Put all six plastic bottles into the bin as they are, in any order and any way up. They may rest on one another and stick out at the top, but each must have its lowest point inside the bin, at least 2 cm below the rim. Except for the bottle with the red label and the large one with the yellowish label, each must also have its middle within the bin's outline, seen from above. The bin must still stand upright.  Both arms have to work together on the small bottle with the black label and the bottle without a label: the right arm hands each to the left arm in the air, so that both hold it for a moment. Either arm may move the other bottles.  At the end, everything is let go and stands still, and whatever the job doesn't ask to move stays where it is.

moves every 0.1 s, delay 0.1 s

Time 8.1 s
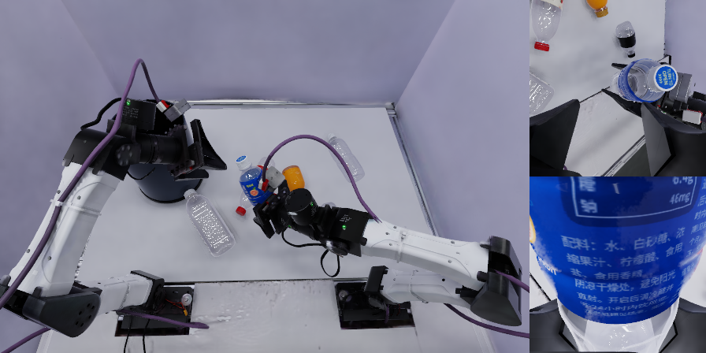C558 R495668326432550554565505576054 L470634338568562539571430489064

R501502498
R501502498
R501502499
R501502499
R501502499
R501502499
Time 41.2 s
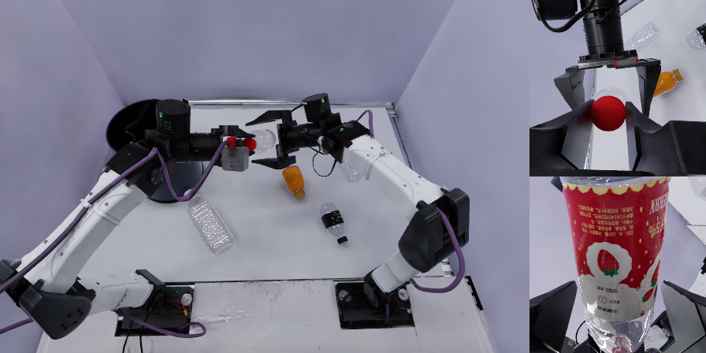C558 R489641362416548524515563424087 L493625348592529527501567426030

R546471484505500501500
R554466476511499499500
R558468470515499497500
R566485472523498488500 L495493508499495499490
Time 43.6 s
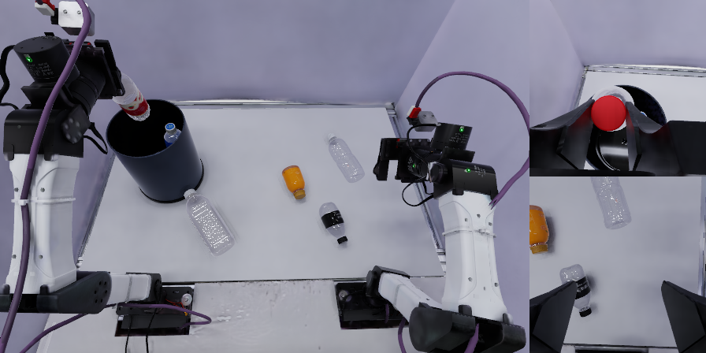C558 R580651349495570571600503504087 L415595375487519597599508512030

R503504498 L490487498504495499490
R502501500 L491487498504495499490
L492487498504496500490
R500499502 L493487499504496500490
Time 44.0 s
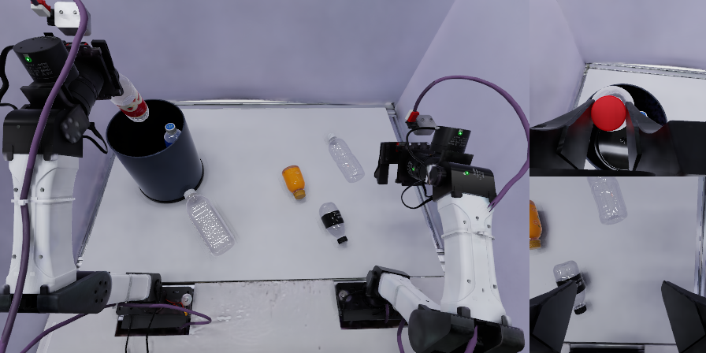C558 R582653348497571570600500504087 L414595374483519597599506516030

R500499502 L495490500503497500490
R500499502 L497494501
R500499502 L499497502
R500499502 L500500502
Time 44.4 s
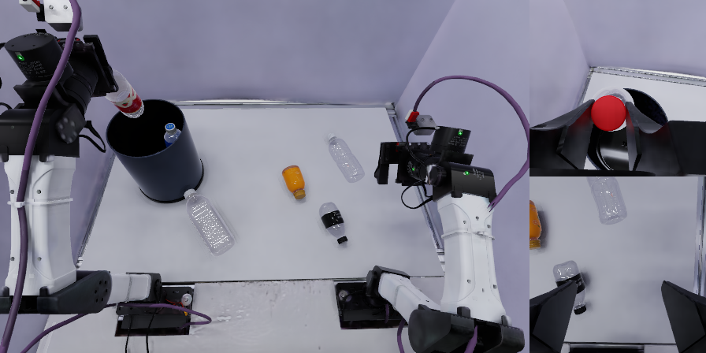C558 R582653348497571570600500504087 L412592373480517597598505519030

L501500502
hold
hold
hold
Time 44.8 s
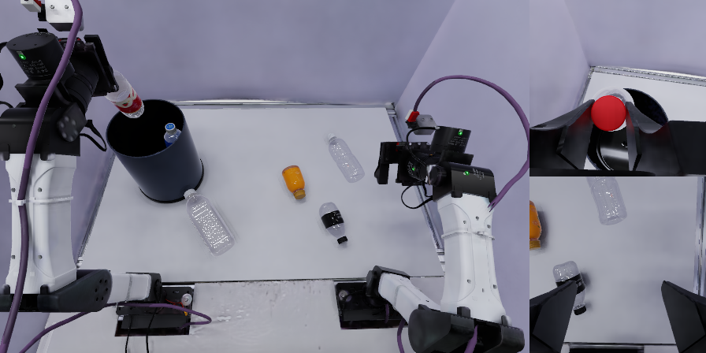C558 R582653348497571570600500504087 L412592374480517596598505519030

hold
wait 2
R490500505498499502500 L500509506498501501490
R480501511496496503500 L499518512495502503490
R459503521492492504500 L500538521490503503490
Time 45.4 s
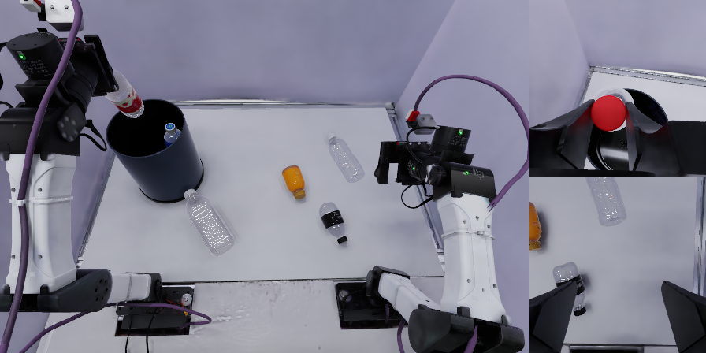C558 R582652348497571571600500504087 L412592374480517597598505519030

R442499529491489505500 L500558529485504504490
R428499529490489505500 L500574532481505503490
R423503523488490505500 L501579532480506502490
R421505512488492503500 L500575528482505500490
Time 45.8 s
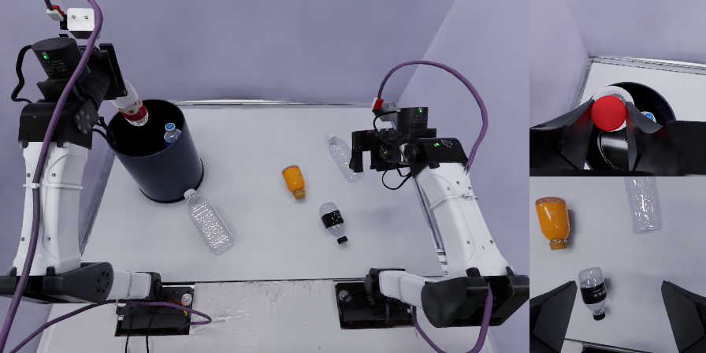C558 R563656358484578561598505519087 L411605381480527594598509518030

R420507507488493502500 L499570525484504499490
R420511498488494500500 L497567522486503498490
R421513493489494499500 L496567520487502497490
R423514485490495497500 L495565518488500495490
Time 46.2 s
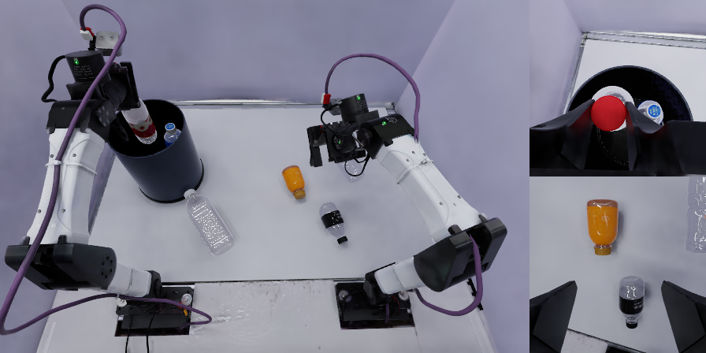C558 R537660362476584549594509532087 L409624388481541589598510516030

R425514481491495497500 L495562516489499494490
R427516474492495496500 L495558515490499494490
R429517470492495495500 L495555513491498494490
R432519463493495494500 L495552512492498494490
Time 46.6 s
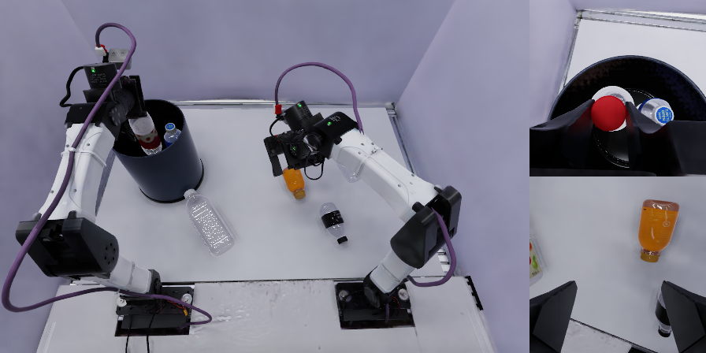C558 R511666357473588539591509541087 L407639393480550584598508518030

R433520459494495493500 L495550510493498495490
R438522453495496493500 L496546508494499495490
R441522450496496493500 L496543506495499496490
R447523446497496493500 L499532503496500496490
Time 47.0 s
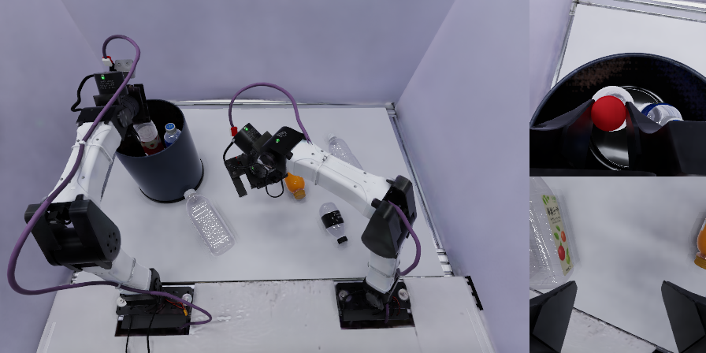C558 R491673347474591532587508549087 L405649397479554581598506521030

R450523444498496492500 L501524500497501497490
R458521445499496493500 L502517498497502497490
R465519448500497493500 L503516497497502498490
R478514459500499494500 L503517496496502498490
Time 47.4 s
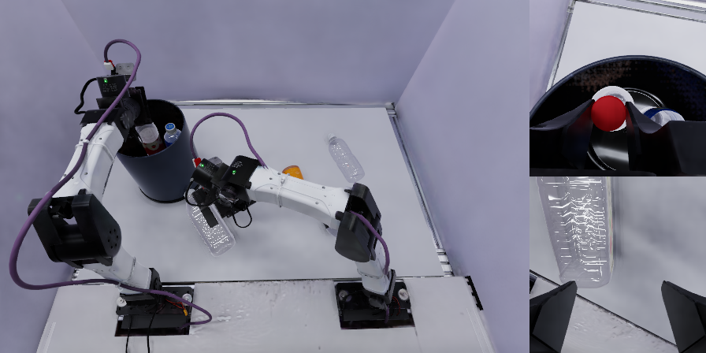C558 R472682330476593527582505557087 L404653398479555581597505522030

R486509470501500495500 L503517495496502498490
R496503484501502496500 L503516495496501498490
R502499492501502496500 L502511496497501499490
R504496497501502496500 L501504498
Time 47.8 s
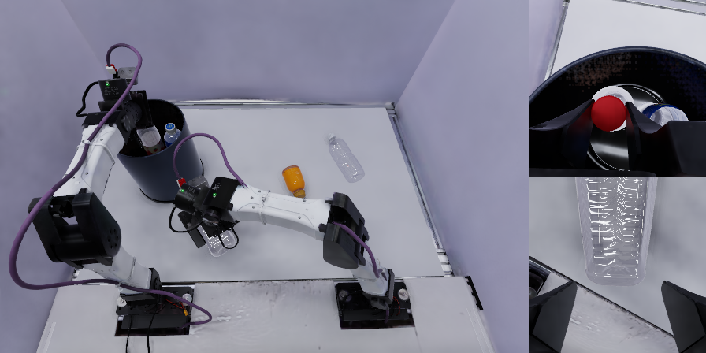C558 R464687319477594526580503560087 L404657397481557580598504521030

R504496497501502496500
R505497496501501496500
R506499496501501496500
R506499496500501497500
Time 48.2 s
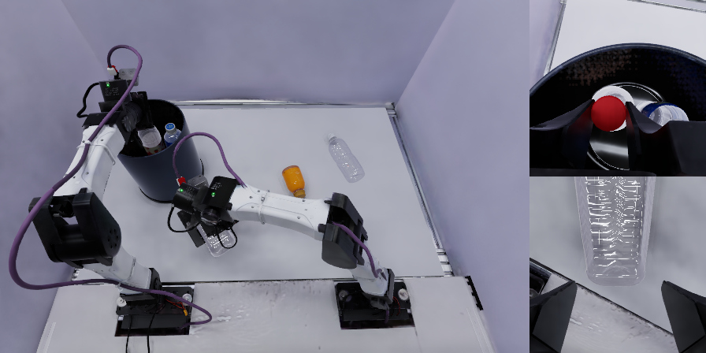C558 R464687319478594527581502559087 L404657397481557580598504520030

R503499496
R501499498
hold
hold
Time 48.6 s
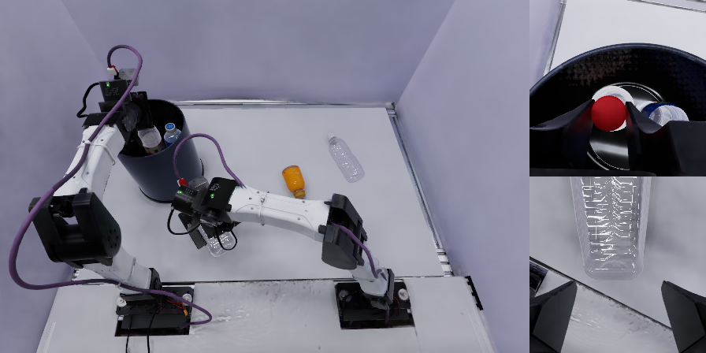C558 R465686318481594527581500558087 L404657397481557580598504520030

hold
hold
L499500499499500500520
L500500499499500500520
L500500499500500500519
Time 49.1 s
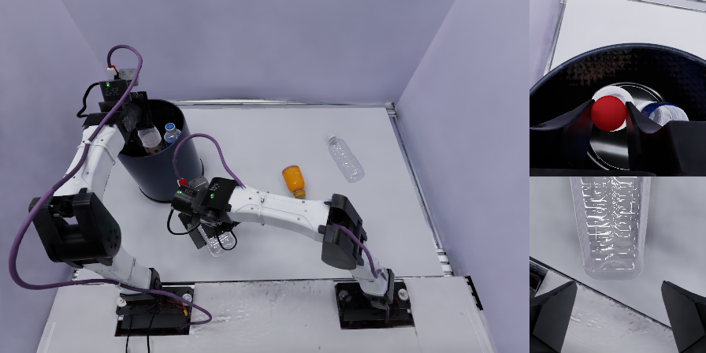C558 R465686318481594527581500558087 L404657397481557580598504520039

hold
hold
hold
hold
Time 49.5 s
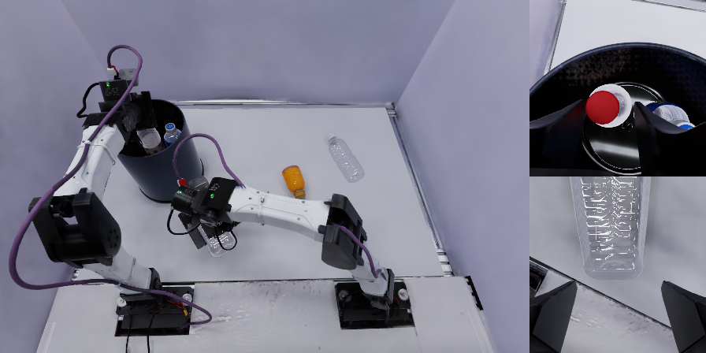C558 R465686318481594527581500558087 L404657397481558580598504521049

R497505500 L501490493
R495511499 L503481486
R493516499 L505462479502500500500
R492520499500501500500 L507441475506501500500
R494523500 L508417475513501500500
R497526501 L509402477518502501500
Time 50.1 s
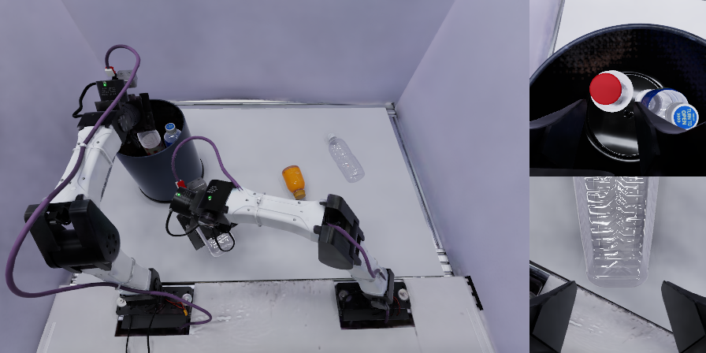C558 R464689318480594527581500558087 L405656393481561577598504520049

R498529502 L515405464515504500522
R498531504 L521414452509506499522
R496533505 L525442438498509498518
R496535507 L529465431489511497500
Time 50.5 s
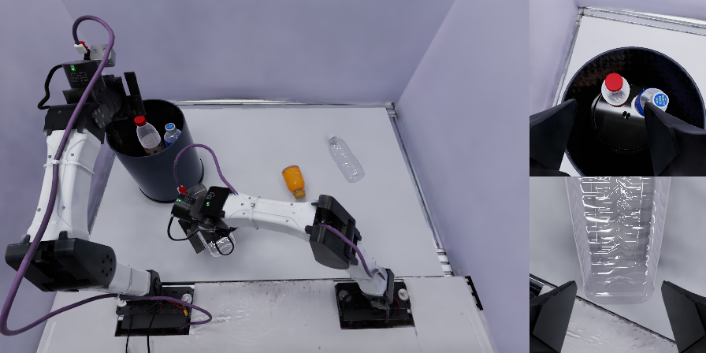C558 R463697318482595527581499558087 L407627383482548586598502519070

R496534508 L526488437485510497500
R496532508 L522500447484509498500
R497521506 L516503465488507499500
R498512505 L511500478493506500500
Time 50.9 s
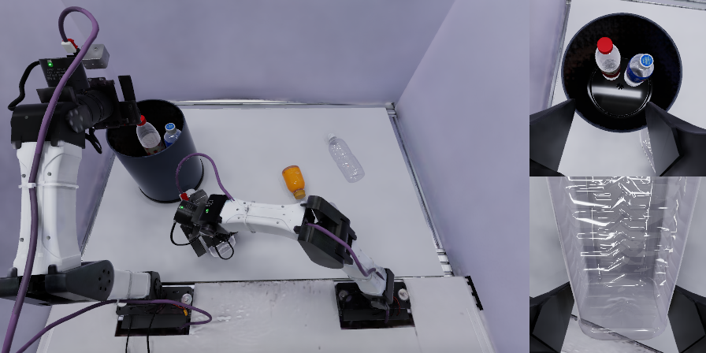C558 R462707318482595527581499558087 L412622367489558581599500513072

R499505504 L508493488498505500500
R501503504 L506490493501504500500
R502503503 L505487496503503501500
R503503503 L505487498504503501500
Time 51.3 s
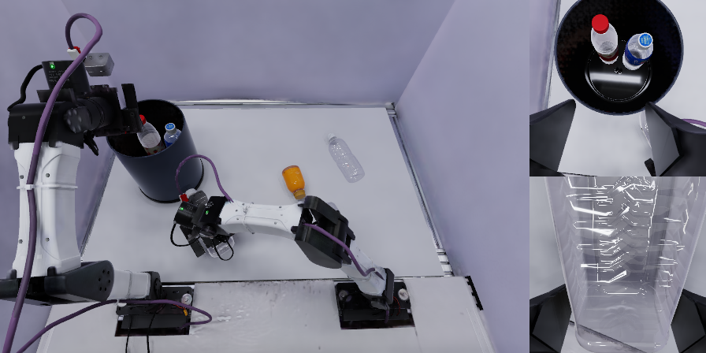C558 R461708319481594527581500558087 L414624363492563577599500511072

R503502503 L504487498504503501500
R503501503 L503491498503502501500
R502500502 L502494498
L501497499
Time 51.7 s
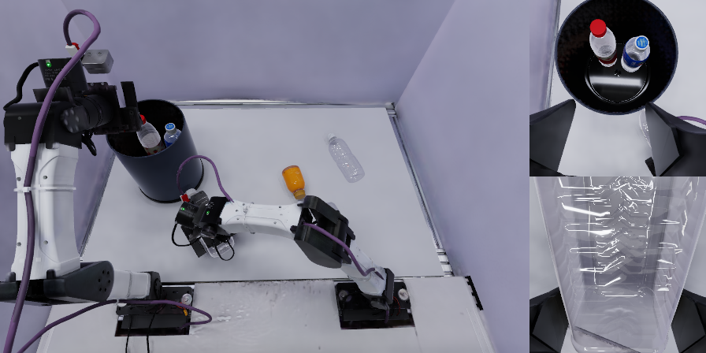C558 R461709319481594527582500558087 L415622363493561579600500509072

hold
hold
hold
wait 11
R500499500500500500460
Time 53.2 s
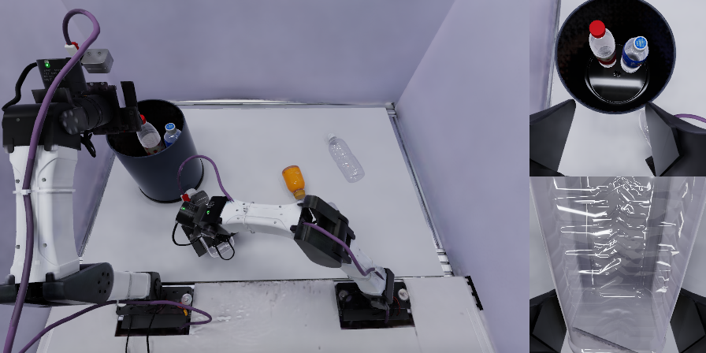C558 R461709319481594527582500558087 L415621363493561579600501508072

R500499500500500500460
R500499500500500500460
R500499500500500500460
R500498500500500500460
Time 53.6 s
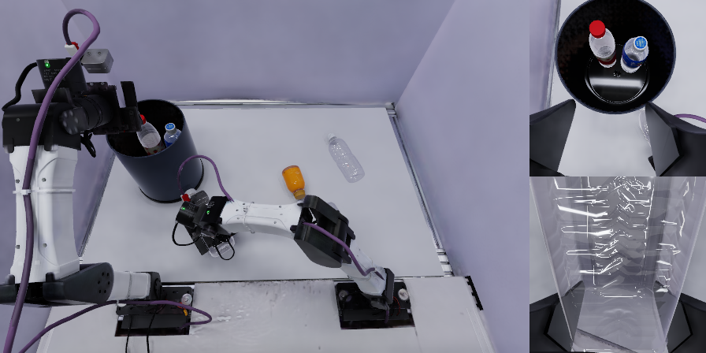C558 R461709319481594527582500558071 L415621363493561579600501508072

R500499500500500500460
R503489494498496502490
R506479488495491504490
R508461479491480510490
R506445472486469518490
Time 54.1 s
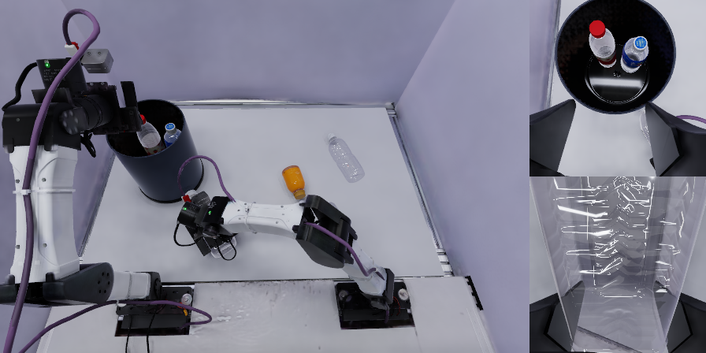C558 R463709319482595526581499559071 L415621363493561579600501508072

R501435487489462529490 L508501498499502494500
R494433505494459538490 L516502495498503488500
R493437529504460544490 L532502487494506476500
R491440543513461547490 L547501480491509466500
